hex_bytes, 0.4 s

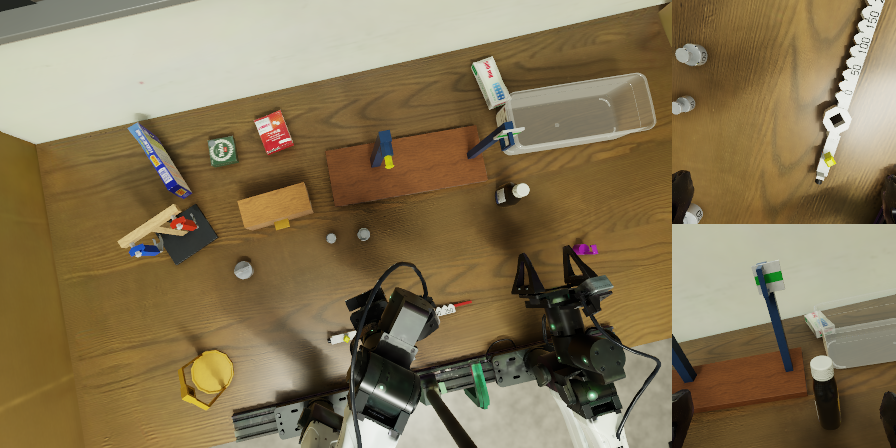R 397 738 2, -18 8 98, 96 23 16, 95. L 76 725 -113, 9 98 18, 44 13 -89, 89. Camera 935, -1 100 9, 100 1 0

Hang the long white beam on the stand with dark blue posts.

800800800800800800000766933A1574771290431D
